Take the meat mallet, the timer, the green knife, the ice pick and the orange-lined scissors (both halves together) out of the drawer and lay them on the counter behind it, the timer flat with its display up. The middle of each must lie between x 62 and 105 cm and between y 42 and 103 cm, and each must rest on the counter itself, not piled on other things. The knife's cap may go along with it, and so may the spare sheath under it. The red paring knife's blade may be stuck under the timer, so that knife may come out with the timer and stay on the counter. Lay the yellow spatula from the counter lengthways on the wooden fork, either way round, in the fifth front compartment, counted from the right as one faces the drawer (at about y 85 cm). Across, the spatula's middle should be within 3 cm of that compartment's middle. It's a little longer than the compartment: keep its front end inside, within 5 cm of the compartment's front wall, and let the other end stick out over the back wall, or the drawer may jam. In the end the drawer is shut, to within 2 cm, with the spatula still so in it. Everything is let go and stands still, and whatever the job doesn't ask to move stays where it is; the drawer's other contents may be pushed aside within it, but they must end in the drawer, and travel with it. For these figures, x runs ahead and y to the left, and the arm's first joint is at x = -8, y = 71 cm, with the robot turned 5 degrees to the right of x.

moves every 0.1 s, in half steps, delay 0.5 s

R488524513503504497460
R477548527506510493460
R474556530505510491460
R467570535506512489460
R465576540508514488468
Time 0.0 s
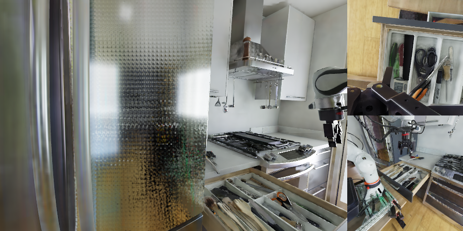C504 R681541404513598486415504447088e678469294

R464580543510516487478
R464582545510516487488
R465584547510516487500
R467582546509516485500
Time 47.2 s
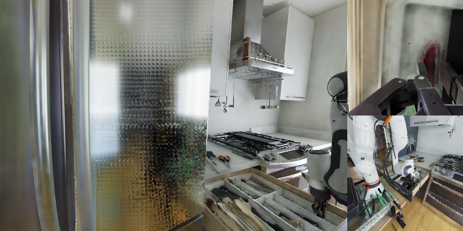C504 R691636417518598502415517450023e667473371

R498506501
R501506502
R501506502
R503506501
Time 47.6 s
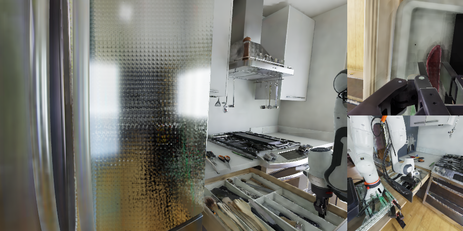C504 R692633417519598503416518449022e669471368

R503506501
R503506501
R503506501
R501506502
R502504504
R502502504
R500502506
R500500506
R500500506
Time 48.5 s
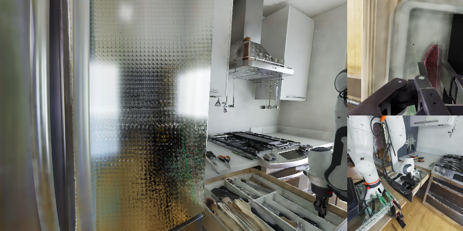C504 R692633417519598502416517449022e669471367

hold
hold
hold
hold
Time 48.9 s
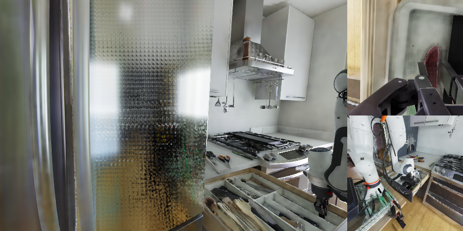C504 R692633417519598502416517449022e669471368

R497504497499502503500
R497508497498502505500
R498512494497502508500
R501514493495500509500
R504518494497498508500
R505520496
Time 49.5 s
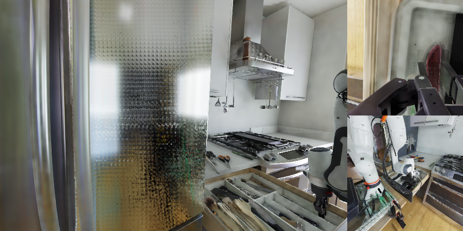C504 R692633417519598502416518449022e669471368

R504520498
R503522501
R503522501
R503522503
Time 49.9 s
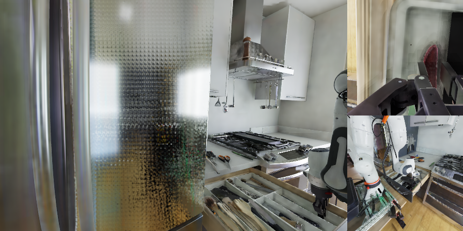C504 R691635417516599501414514451022e670472369

R505518502
R505512502
R504508498
R501504497
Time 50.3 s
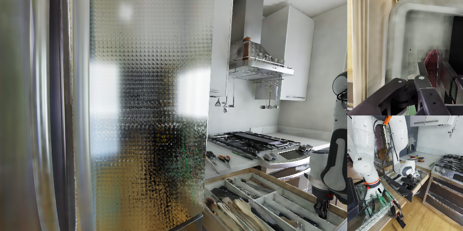C504 R692637416514599500414512450022e671474371

R500502496
R500502496
R500502496
R500502496
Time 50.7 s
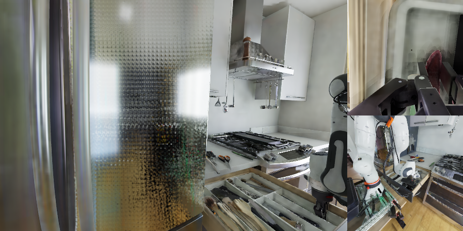C504 R692640417514599500414512450022e672475374

R500502496
R500502496
R500502496
R500502496
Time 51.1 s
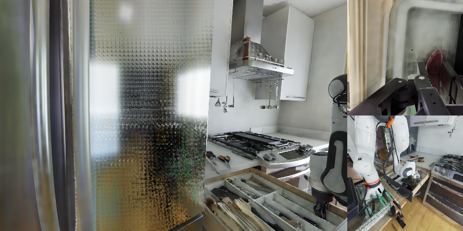C504 R692640417514599501414512450022e671476374

R500502496
R500502496
R500502496497502499478
R500502496497502499478
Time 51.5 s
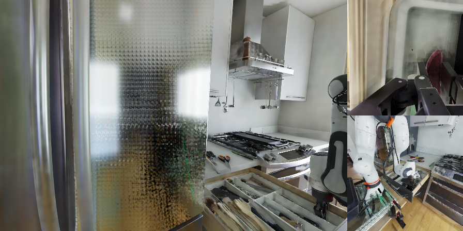C504 R692640417514599501414512450022e671476374

R501500497499502498482
R501500497499502498483
R501500497499502498483
R499500498500502500483
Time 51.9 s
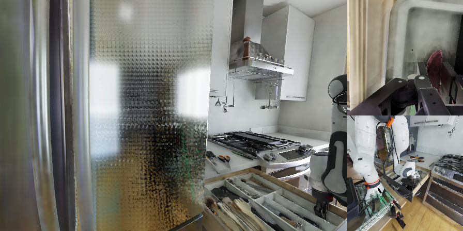C504 R692640417514599501415512449020e671476374

hold
hold
hold
hold
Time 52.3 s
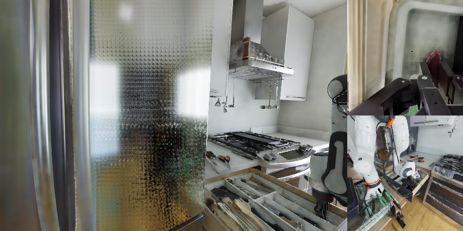C504 R692640417514599501415513449017e671476375

R499482498
R500464496
R500446494
R500428494
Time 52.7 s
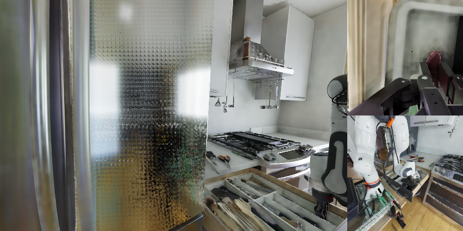C504 R692640417514599500415513450017e671476375

R498404501
R499386503507498501490
R497374503508496503490
R498370501510496504490
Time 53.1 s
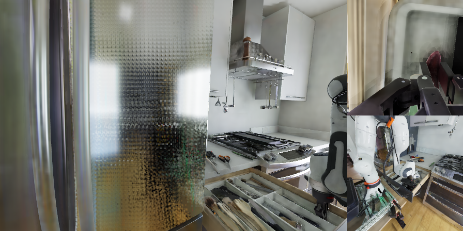C504 R693640416515599499414512450017e671475373

R495368498510496504490
R493370499510496504490
R487368505510496502490
R482366514510496502490
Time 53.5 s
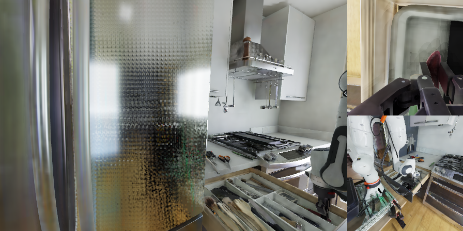C504 R693631415514599499414512451017e672469363

R467360535508496503490
R454354551508496503490
R449352564506494504490
R447354571505494502490
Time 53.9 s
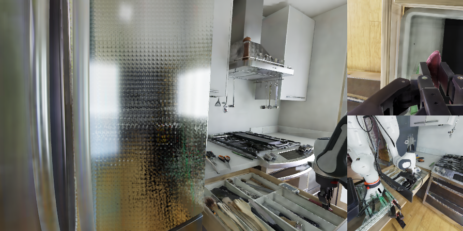C504 R693619415513599501413512452017e671463348

R459390554505494502490
R473426535503496503490
R482458518504496505490
R487472510502498506490
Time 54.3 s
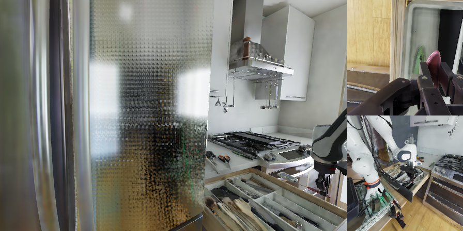C504 R690603419513599502413513452017e668461332

R486474508504498505490
R487474510504496505490
R489476509503496503490
R492480506
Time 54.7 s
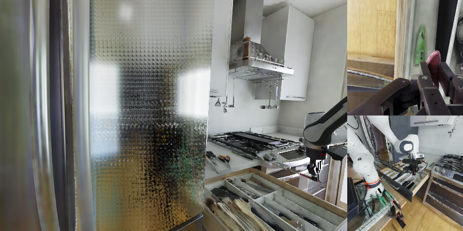C504 R686590426514599503414514451017e667460325

R496486502
R500494500
hold
R502504499
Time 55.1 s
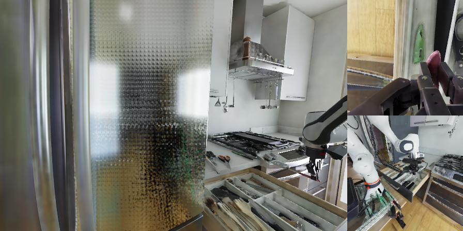C504 R685589426513599504414513451017e667461324

R502506499
R502506499
R502506499
R502506499
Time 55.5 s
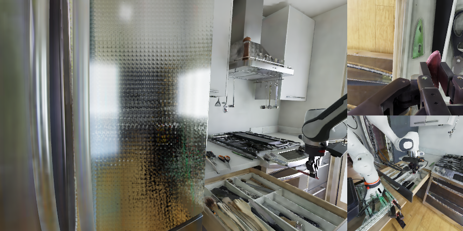C504 R684586427512599505414513450017e667461323

R502506499
R502504499
R502504499
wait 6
R488496529
R475490556501500502490
R468488574
R459488590
R455490596497500503490
R452492598
R463494578494502502490
R461494579494502502490
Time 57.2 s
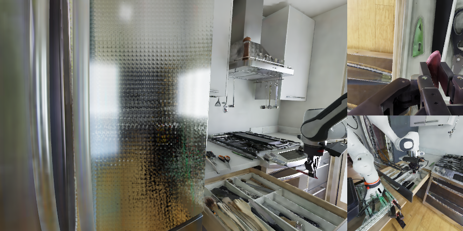C504 R683586431512599506414513450017e667461326

R460494581494502502490
R455490590494502502490
R461494574494502502490
R460496577494502502490
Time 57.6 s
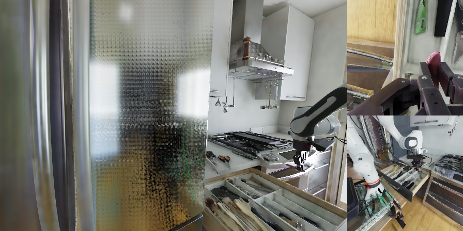C504 R677584442510599507415512449017e666461333

R457500580494502502490
R452498589494502502490
R460500575494504500490
R458504578494504500490
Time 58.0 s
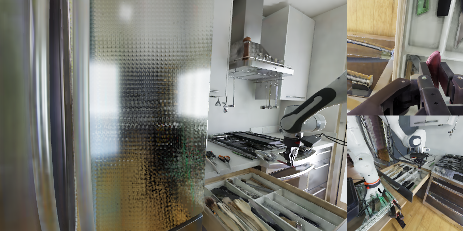C504 R672582454509599506415511448017e665462344

R457506580493504499490
R452506589493504499490
R460506575495504498490
R457510578495504498490
